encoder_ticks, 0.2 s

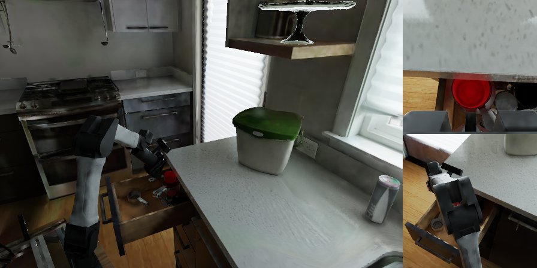R joints 35 117 78 -22 26 43, 400 219 -64, 60 -12 -79, -24 -97 -4, 14. Camera -56 -581 603, 61 66 -44, 74 -67 1
2443,3383,2936,1793,2347,2532,14

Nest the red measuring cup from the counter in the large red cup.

2443,3407,2939,1803,2361,2519,0
